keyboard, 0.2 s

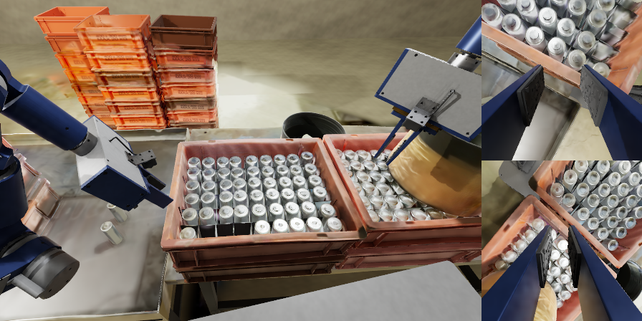R 286 310 323, -25 96 -11, -71 -11 70, 16. L -163 385 283, 37 91 17, 53 -5 -85, 38. Base. Head -12 46. Camera 721, 0 71 70, 100 -1 0

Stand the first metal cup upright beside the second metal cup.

R> x1 L> d53 r1 s25 e18 j6 x1
